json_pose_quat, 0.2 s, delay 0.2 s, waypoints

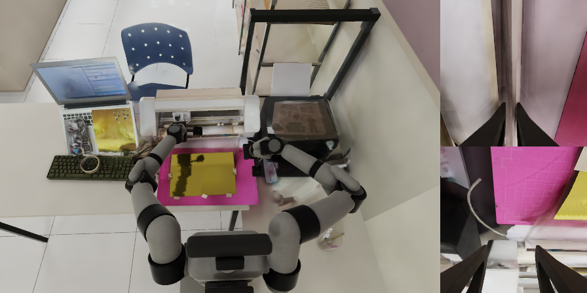R 472 -153 186, 41 2 -91, -5 100 0, 46. L 611 183 112, 25 1 -97, -97 -1 -25, 10. Camera -89 31 1206, 51 -3 -86, -4 -100 2
{"right": {"position": [0.472, -0.153, 0.186], "rotation": [0.209, -0.023, 0.978, 0.007], "gripper": 0.046}, "left": {"position": [0.611, 0.183, 0.112], "rotation": [0.091, -0.706, 0.697, -0.087], "gripper": 0.010}}

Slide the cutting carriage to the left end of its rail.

{"right": {"position": [0.472, -0.154, 0.185], "rotation": [0.211, -0.023, 0.977, 0.006], "gripper": 0.047}, "left": {"position": [0.621, 0.159, 0.160], "rotation": [0.181, -0.689, 0.679, -0.176], "gripper": 0.011}}
